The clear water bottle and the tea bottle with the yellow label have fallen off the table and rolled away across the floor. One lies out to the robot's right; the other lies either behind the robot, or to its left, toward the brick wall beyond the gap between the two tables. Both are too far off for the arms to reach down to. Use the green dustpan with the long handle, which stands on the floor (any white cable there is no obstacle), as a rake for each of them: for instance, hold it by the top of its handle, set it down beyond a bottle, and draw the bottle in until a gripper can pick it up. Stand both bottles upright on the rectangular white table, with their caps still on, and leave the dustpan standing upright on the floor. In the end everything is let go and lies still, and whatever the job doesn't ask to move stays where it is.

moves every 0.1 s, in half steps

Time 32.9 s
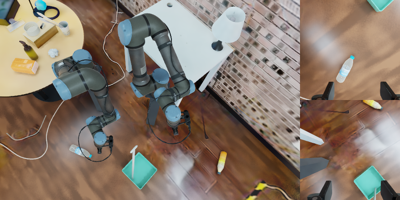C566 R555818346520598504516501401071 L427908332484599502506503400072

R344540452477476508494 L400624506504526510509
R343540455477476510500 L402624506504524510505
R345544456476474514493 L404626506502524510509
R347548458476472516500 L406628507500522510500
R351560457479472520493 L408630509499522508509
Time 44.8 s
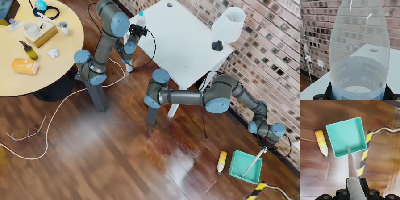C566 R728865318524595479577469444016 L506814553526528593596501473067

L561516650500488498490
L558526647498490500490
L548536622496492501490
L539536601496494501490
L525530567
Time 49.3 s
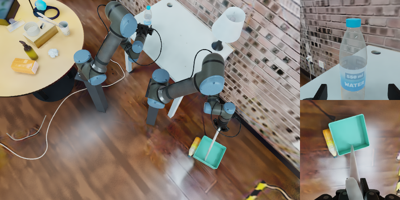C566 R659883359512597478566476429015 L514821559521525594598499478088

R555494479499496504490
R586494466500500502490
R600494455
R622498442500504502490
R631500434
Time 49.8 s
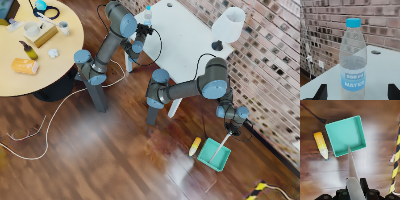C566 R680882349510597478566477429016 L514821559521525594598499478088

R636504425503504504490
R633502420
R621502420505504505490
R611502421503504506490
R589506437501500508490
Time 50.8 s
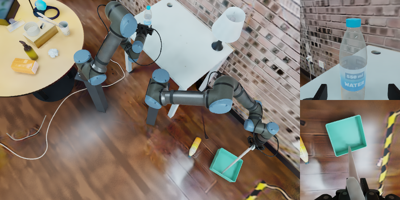C566 R717886326504598478568482429016 L514821559521525594598499478088

R497516505500500500533
R497512505500500500533
R497508505500500502533
R500500500500500500523
R500500500500500500509
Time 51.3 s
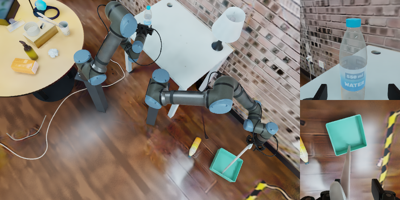C566 R717887326504597478568481429049 L514821559521525594598499478088

hold
hold
hold
R497488505500500500539
R493478509500500500539
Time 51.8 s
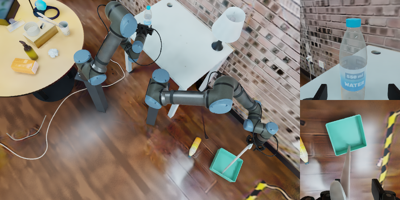C566 R717886326504597478568481429056 L514821559521525594598499478088

R487450520500500500539
R482428529500500500525
R478394538500500500512
R476374540
R468382542503514495500
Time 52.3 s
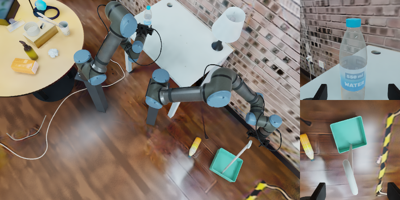C566 R712866333504598478568481429087 L514821559521525594598499478088

R462402539505528491500
R453444534510546488500
R450468528510556486500
R445506521514568486500
R441524514516574485500
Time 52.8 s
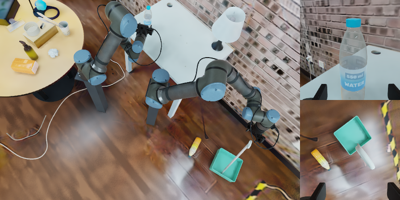C566 R701857340506598484532483407087 L514821559521525594598499478088

R441550510518578487500
R442560507516578489500
R442574505517580491500
R442584503517578493500
R439596502519578495500
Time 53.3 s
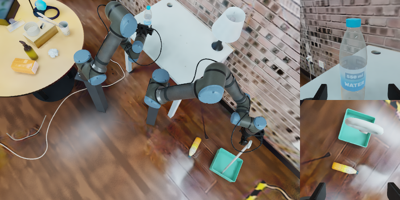C566 R688871341507600493470496405087 L514821559521525594598499478088

R439602502520578497500
R438612502520580499500
R438616502518580501500
R438626502518578501500
R436632502518578501500
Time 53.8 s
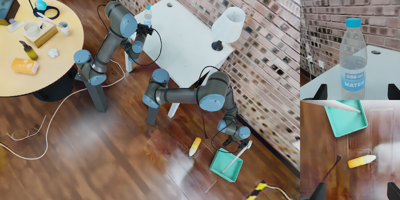C566 R675896341508600504420508441087 L514821559521525594598499478088

R434644503521578503500
R432648503521576505500
R436654504519572505500
R438654508517566505500
R443656511517562505500
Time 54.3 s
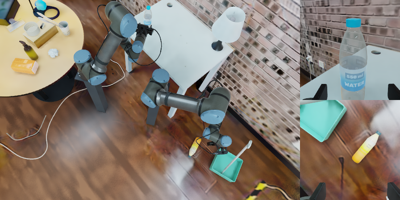C566 R661930342510599514401510495087 L514821559521525594598499478088

R449656510515556504500
R455658511515550504500
R458658513513546504500
R464660516513542504500
R469662519513538504500
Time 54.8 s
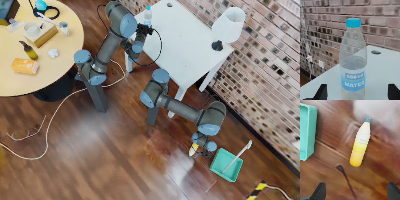C566 R652965345513597520406506533087 L514821559521525594598499478088

R477662522513530504500
R482662525511526504500
R490658528509522505500
R497656529509518503500
R503630528506512501500
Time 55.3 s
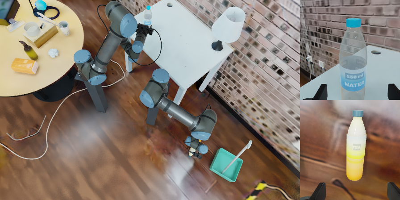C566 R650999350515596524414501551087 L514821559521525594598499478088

R502610526504508501500
R501572520
R500552514
R497524509
R499512504
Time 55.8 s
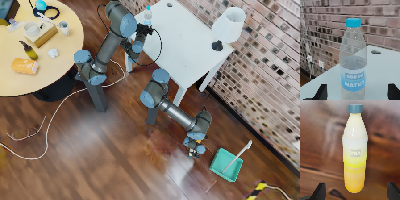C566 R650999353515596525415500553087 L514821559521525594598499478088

R497504505
R499502504
R498502502
R498502502
R498502502
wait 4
R500510502
R500520502
R503546506
R503564508
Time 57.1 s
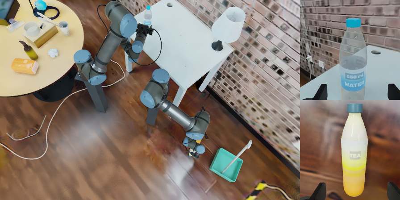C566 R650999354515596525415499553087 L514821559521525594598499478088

R507586515
R507596521500502500500
R512590522
R513578518
R510556513498500500500
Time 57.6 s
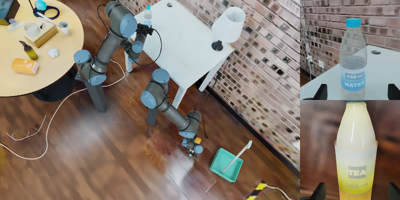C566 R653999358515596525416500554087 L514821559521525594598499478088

R508544511
R504534510496500503500
R505532507
R503526506
R503520504498500500500
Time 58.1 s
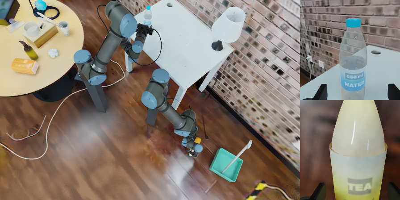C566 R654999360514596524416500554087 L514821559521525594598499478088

R501508504498500500460
R500502502498500500460
R498494500500500500460
R505490495500500500460
R504480497500500500460
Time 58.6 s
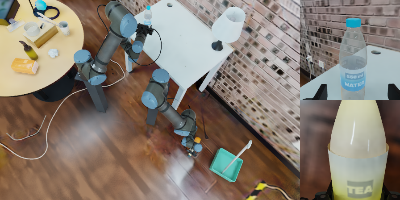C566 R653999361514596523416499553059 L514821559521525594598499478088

R507470495498500498460
R505466495498500498460
R507468495
R508480497
R506488497
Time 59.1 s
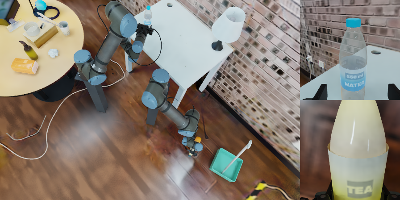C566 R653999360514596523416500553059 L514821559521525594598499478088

R508494497
R506496497
R508496497
R508496497
R504496497
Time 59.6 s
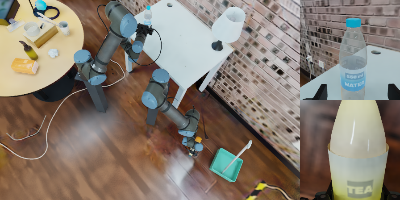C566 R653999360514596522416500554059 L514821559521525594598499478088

R504498497
hold
hold
R496502501
R496502501
R496502501
R496502501
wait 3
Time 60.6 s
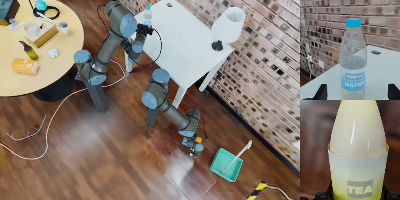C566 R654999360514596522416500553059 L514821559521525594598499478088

hold
R500490500
R500478498
R502442498
R507412495
R503368508500486498490
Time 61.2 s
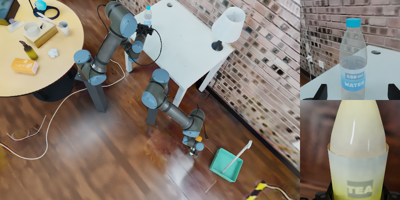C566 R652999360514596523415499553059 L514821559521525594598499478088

R503342516497472494490
R502322534497456492490
R505324542496448488490
R502326552496440487490
R501326557495436485490
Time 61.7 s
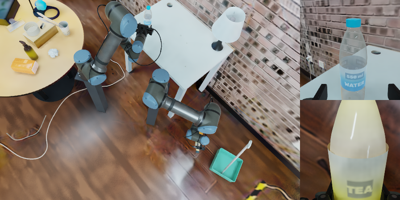C566 R651992369511596525402507518059 L514821559521525594598499478088

R500328563495432481490
R501330567496428478490
R499332569496424474490
R500332573496422474490
R498334575493420471490
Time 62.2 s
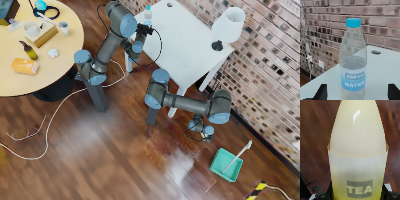C566 R649954384512595529411523461059 L514821559521525594598499478088

R498336577493418469490
R498340577492418463490
R499344579494418462490
R499350579493420459490
R499352579491420459490
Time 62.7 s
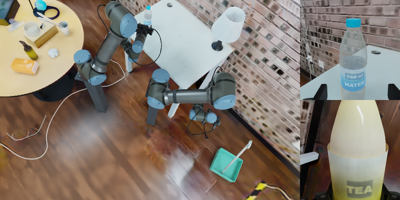C566 R648919402519592533461538416059 L514821559521525594598499478088

R497356580491424455490
R497360582488424453490
R497364582490426449490
R497366582488426449490
R495368584487428447490
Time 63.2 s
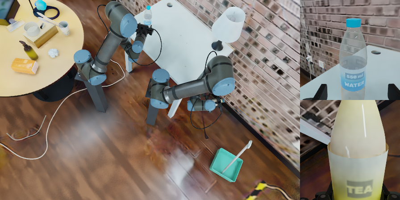C566 R646889420531586541529532410059 L514821559521525594598499478088

R496372586487430445490
R494374588487432443490
R492372590488432441490
R488370599488434439490
R486370604490434437490
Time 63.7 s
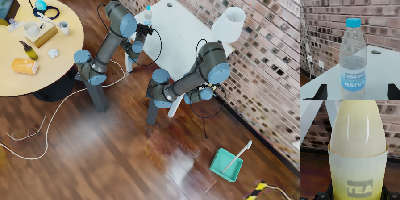C566 R644860441543573553579498439059 L514821559521525594598499478088

R482368614494438438490
R479366619496440438490
R472368628505446444490
R467372631508450450490
R458384639519456467490
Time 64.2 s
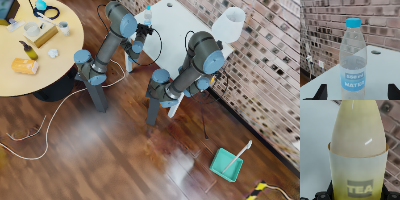C566 R638832468543553573589461476059 L514821559521525594598499478088

R451392644525462478490
R443408649532466499490
R440414652534468511490
R432432657533468527490
R429442660530470536490
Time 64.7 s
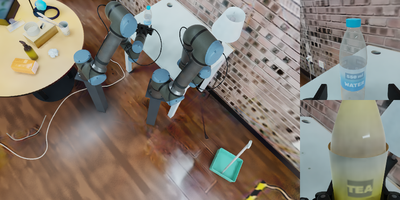C566 R625813502520534592595469491059 L514821559521525594598499478088

R423468662521470541490
R421482663517468542490
R419510659508468537490
R420526657505468534490
R430542633501474518490
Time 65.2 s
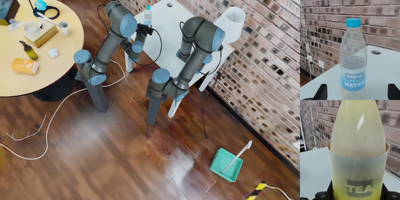C566 R607813538488526596599499513059 L514821559521525594598499478088

R443546611501478508490
R463538571500486500490
R475526549500490500490
R489510520
R495504509
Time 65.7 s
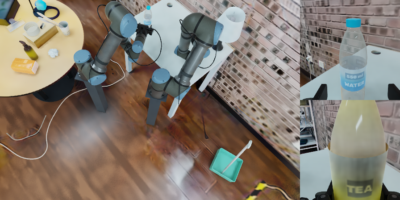C566 R600820551479526594598501522059 L514821559521525594598499478088

R498498502
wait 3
R500510502
R500524502
R500544500
R500552500
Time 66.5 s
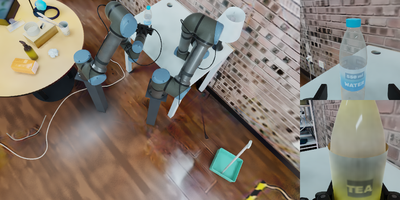C566 R600825551479526594598500522059 L514821559521525594598499478088

R500544500
R500530500
R500512500500500500529
R500508500500500500529
R500502500500500500529
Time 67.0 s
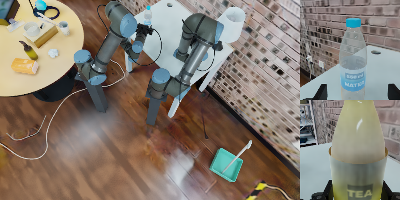C566 R600830551479526594598500522072 L514821559521525594598499478088

R500502500500500500522
R500502500498500500509
hold
hold
hold
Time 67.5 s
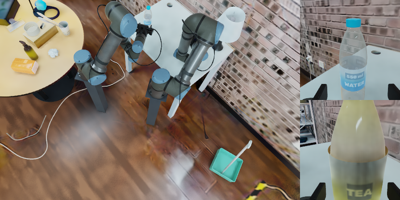C566 R600830551479527594598500522087 L514821559521525594598499478088

R501498492
R503496483
R511490456
R516486437
R521472416502502500500
R522464411504504499500
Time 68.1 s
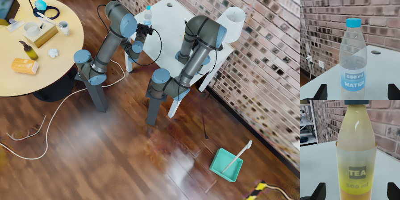C566 R603827539479526594598500521087 L514821559521525594598499478088

R521456416506508499500
R518458426506510499500
R512466451506508497500
R509476466504506497500
R504490487
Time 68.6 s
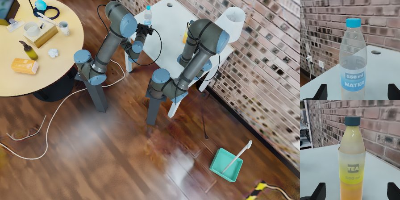C566 R606819526485522596599498516087 L514821559521525594598499478088

R503496493
hold
hold
hold
hold
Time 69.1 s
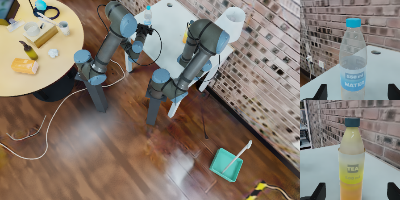C566 R606819526485522596599498516087 L514821559521525594598499478088

hold
hold
hold
hold
hold
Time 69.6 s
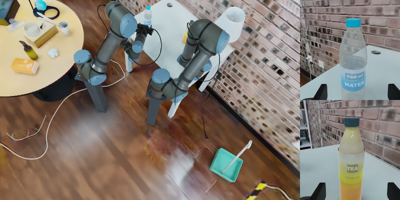C566 R606819526485522596599498516087 L514821559521525594598499478088

hold
hold
hold
hold
hold
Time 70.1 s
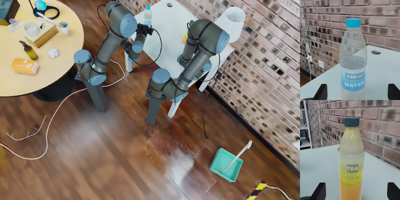C566 R606819526485522596599498516087 L514821559521525594598499478088

done
